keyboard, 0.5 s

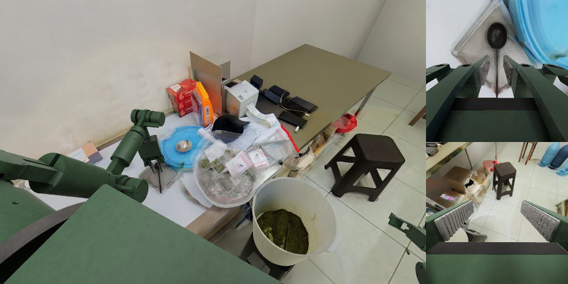R 669 747 282, 36 67 64, 87 0 -49, 85. L -308 844 596, 1 100 -3, 97 0 26, 27. Base. Head 26 48. Camera 888, -2 73 68, 100 3 0

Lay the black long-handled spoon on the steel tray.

L> d1 r77 s1
